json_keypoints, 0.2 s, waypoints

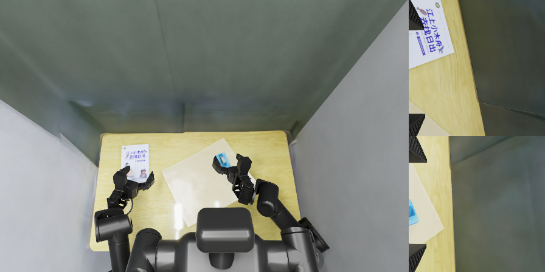R 428 -48 134, 80 31 -52, 18 -94 -29, 108. L 373 347 119, 78 -21 -59, -27 -96 -1, 108. Camera 44 33 1278, 39 1 -92, -2 -100 -2
{"right": {"points": [332.3, -85.1, 196.0, 416.7, 12.2, 152.5, 439.7, -108.1, 115.9]}, "left": {"points": [279.5, 372.3, 189.4, 356.0, 285.2, 118.3, 390.1, 408.4, 119.0]}}

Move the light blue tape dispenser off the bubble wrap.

{"right": {"points": [329.5, -73.9, 199.9, 403.9, 22.3, 139.0, 435.2, -99.9, 118.4]}}
